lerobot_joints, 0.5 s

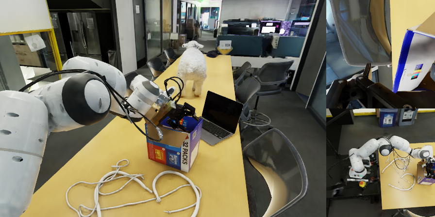R joints 18 51 -26 -72 -39 122 22, 780 -165 228, 12 -78 -62, 5 63 -78, 88. Camera -7 -272 706, 85 27 -44, 30 -95 -1
{"j1.pos": 17.8, "j2.pos": 50.6, "j3.pos": -26.1, "j4.pos": -72.2, "j5.pos": -38.7, "j6.pos": 122.0, "j7.pos": 21.9, "grip.pos": 100}

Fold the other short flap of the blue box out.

{"j1.pos": 16.3, "j2.pos": 56.5, "j3.pos": -25.5, "j4.pos": -66.9, "j5.pos": -37.4, "j6.pos": 121.7, "j7.pos": 24.3, "grip.pos": 100}
